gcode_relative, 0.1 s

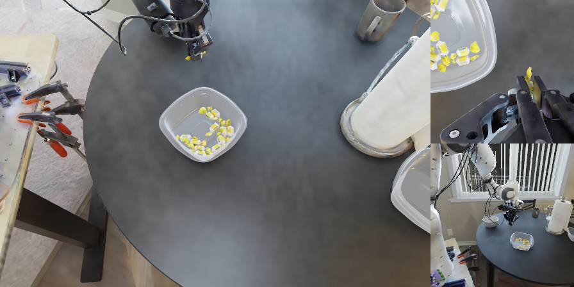R 548 96 124, 0 0 -100, -42 91 0, 13. Camera 560 -374 587, 4 46 -89, 100 -7 1

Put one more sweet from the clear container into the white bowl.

G91 G1 X-2.7 Y13.5 Z0.2 A0.0 B0.0 C0.0 S0.0
